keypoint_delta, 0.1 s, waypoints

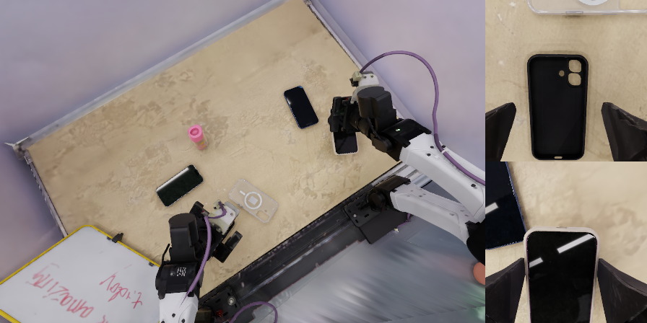R 308 759 292, -9 76 65, 99 2 12, 75. L -79 776 -41, 35 83 43, 81 -4 -59, 90. Camera 837, 0 98 20, 100 0 0

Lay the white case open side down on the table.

R464485471494463523450437553 L500501500504500498497499503
